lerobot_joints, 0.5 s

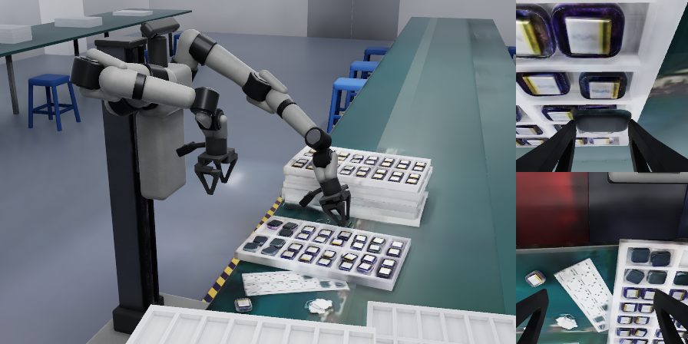R joints -26 107 -15 -139 -22 -60 -59, 296 -263 239, 0 -1 -100, 0 100 -1, 89. L joints -62 -3 -70 -38 -75 -35 -35, 587 -2 71, 41 -1 -91, 5 100 1, 43. Camera 930 -1647 828, -33 88 -34, 94 35 0
{"right_j1.pos": -25.6, "right_j2.pos": 106.7, "right_j3.pos": -15.0, "right_j4.pos": -138.5, "right_j5.pos": -22.0, "right_j6.pos": -59.8, "right_j7.pos": -58.6, "right_grip.pos": 99, "left_j1.pos": -61.8, "left_j2.pos": -3.2, "left_j3.pos": -70.4, "left_j4.pos": -38.2, "left_j5.pos": -74.6, "left_j6.pos": -34.8, "left_j7.pos": -35.0, "left_grip.pos": 48}

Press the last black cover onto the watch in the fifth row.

{"right_j1.pos": -25.6, "right_j2.pos": 106.7, "right_j3.pos": -15.0, "right_j4.pos": -138.5, "right_j5.pos": -22.0, "right_j6.pos": -59.8, "right_j7.pos": -58.6, "right_grip.pos": 99, "left_j1.pos": -60.2, "left_j2.pos": -4.4, "left_j3.pos": -69.4, "left_j4.pos": -36.3, "left_j5.pos": -77.2, "left_j6.pos": -34.0, "left_j7.pos": -34.1, "left_grip.pos": 45}
